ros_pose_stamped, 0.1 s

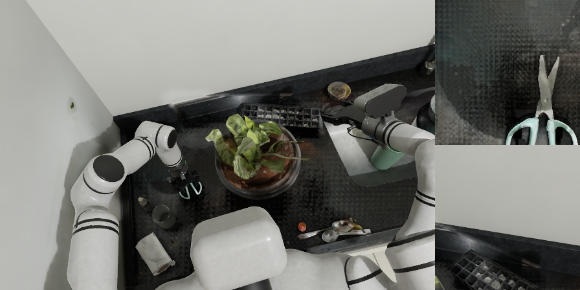R 431 -326 246, 79 21 -57, 27 -96 2, 62. L 391 137 22, -3 -1 -100, 28 -96 0, 41. Camera 1 1 960, 49 1 -87, -18 -98 -11
right_pose: {position: {x: 0.4313, y: -0.3265, z: 0.2463}, orientation: {x: -0.878, y: -0.124, z: -0.460, w: 0.054}}
right_gripper: {position: 0.0620}
left_pose: {position: {x: 0.3908, y: 0.1374, z: 0.0218}, orientation: {x: 0.990, y: 0.141, z: -0.015, w: 0.003}}
left_gripper: {position: 0.0407}

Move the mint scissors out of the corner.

left_pose: {position: {x: 0.3909, y: 0.1372, z: 0.0164}, orientation: {x: 0.990, y: 0.141, z: -0.016, w: 0.003}}
left_gripper: {position: 0.0395}
